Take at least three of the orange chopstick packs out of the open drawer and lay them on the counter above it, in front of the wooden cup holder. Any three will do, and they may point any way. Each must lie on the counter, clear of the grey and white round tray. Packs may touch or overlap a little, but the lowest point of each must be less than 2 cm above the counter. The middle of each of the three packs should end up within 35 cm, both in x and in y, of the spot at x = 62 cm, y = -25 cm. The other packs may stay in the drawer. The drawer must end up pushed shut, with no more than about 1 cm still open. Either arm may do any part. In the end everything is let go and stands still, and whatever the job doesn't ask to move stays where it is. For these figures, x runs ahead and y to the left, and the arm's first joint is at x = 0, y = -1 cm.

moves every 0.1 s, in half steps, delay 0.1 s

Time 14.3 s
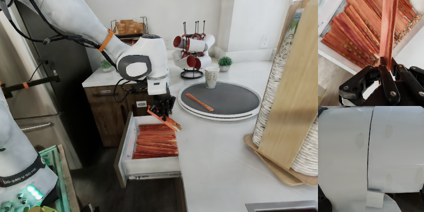C530 R502600396509599509578488562015e402473358

R597504453506500486490
R585506458504500488490
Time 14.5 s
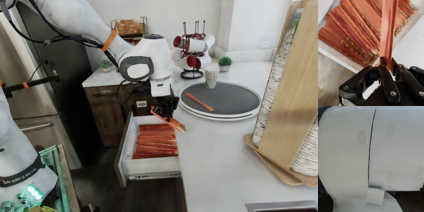C530 R507599393511599511577484561015e403474358

R587508454504500488490
R591506456504498488490
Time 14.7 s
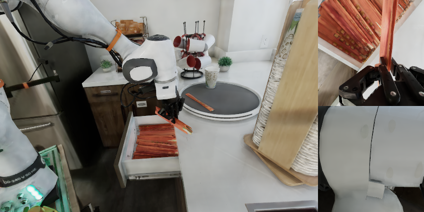C530 R512599390514598513577481561015e405475358

R599506453506498486490
R585506460504500488490
